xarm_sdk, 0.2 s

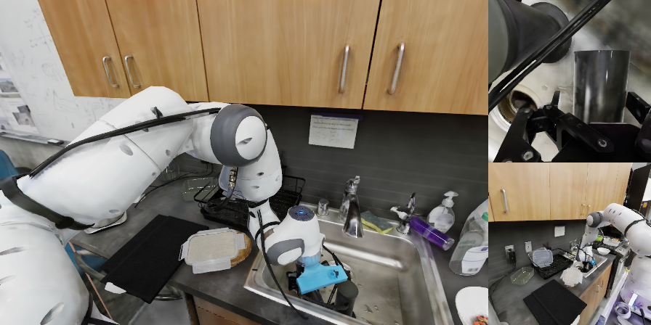R 481 -312 42, 6 -14 -99, -52 84 -15, 88. Camera -61 -336 808, 81 36 -46, 38 -93 -6
arm.set_servo_cartesian([481.1, -312.3, 42.2, -171.6, -1.3, -148.6])
arm.set_gripper_position(848)

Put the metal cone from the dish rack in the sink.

arm.set_servo_cartesian([477.5, -302.4, 104.8, -171.8, -1.2, -148.6])
